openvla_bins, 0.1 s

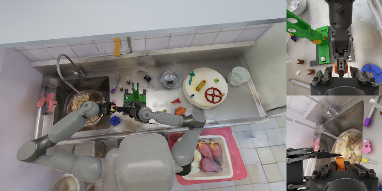R -225 95 1139, -80 -9 59, 58 7 81, 18. L -214 97 1124, 36 4 93, -12 99 0, 47. Camera 1285, -2 -34 -94

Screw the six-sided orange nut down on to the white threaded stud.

128 128 128 128 128 128 0 128 128 128 128 128 128 5
